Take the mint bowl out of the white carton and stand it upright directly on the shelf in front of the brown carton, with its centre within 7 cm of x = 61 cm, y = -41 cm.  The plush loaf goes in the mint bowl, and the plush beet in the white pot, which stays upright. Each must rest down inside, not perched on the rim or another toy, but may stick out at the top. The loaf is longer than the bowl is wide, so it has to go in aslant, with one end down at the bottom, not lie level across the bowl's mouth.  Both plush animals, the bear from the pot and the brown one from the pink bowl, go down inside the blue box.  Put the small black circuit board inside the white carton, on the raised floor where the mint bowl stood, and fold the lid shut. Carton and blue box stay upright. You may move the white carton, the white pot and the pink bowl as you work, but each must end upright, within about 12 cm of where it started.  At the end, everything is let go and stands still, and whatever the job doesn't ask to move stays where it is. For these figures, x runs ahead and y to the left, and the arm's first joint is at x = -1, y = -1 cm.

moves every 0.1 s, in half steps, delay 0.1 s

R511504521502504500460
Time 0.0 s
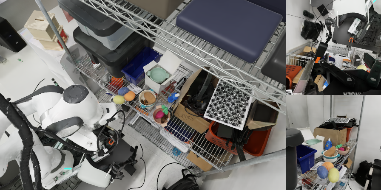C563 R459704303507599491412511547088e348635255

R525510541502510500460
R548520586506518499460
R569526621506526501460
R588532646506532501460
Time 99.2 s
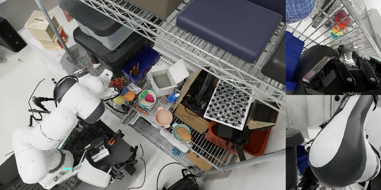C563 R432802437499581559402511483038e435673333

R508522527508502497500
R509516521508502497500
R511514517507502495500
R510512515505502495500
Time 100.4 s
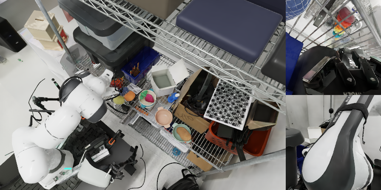C563 R433806441501579562402514484038e436679335

R498496498
R497496496
R499496496
R499496496
R499496496
R499496496
R499496496
R499496496
R499498496
R497498496
R497500496
R497500496
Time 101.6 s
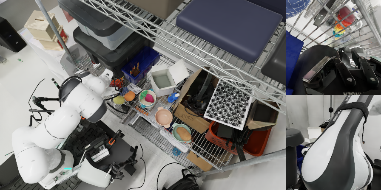C563 R433806442501579562402514484038e436679335

hold
hold
hold
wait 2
R498488486500502502540
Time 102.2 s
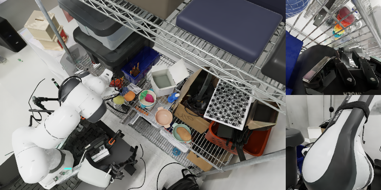C563 R433806441501579562402514484038e435678335

R494476475500504502540
R489474481497518509540
R483476495496534515537
R475482510495550521528
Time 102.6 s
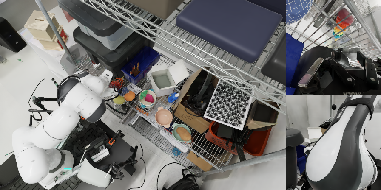C563 R432804439502580560401511488066e434676335

R469490523494560523518
R468496529495558521508e421486567
R477502534497554517500
R491512534498544510500
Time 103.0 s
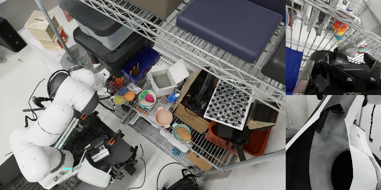C563 R428803440508583556401499515089e426672341

R501522532499536508500
R511532531501524504500
R515542530500514502500
R515552530500508502500e485548533
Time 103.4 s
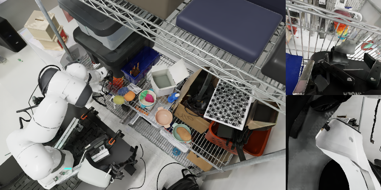C563 R426803444514584553405496531089e418672348

R511562531500506502500e485554535
R505560532
R499556531
R496544527
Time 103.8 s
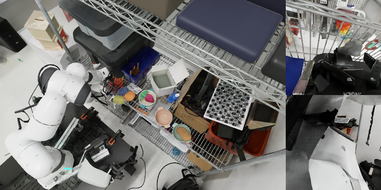C563 R429807445516584553406496534089e416675350

R495536521
R495532517
R494528515
R494528513
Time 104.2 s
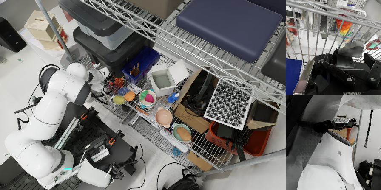C563 R429809447516583553406496535089e415677352

R492528511
R493526509
R497520507
R499512504
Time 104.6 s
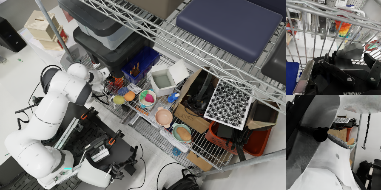C563 R428811448515584553406495534089e416679352

R501502504
R500496502
R500494500
R500494498
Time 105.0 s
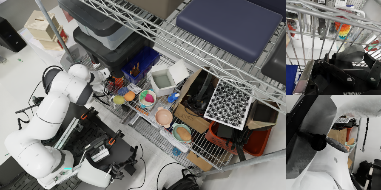C563 R428813449515583553406495534089e416681353

R499496496
R499496496
R499496496
R499496496
R499496496
R499496496
R499496496
R499496496
R499496496
R499496496
R499498496
R499498496
hold
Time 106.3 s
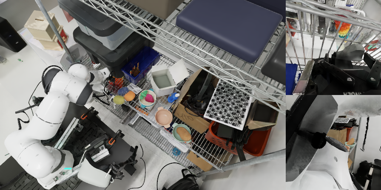C563 R428812449515583553406495534089e416680353

hold
hold
hold
hold
R502502500500500500460
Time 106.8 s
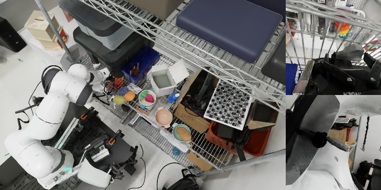C563 R428812449515583553406495534089e416680353

R502500500500500500460
R500500500500500500460
R500502500500500500460
R498500488498508502460
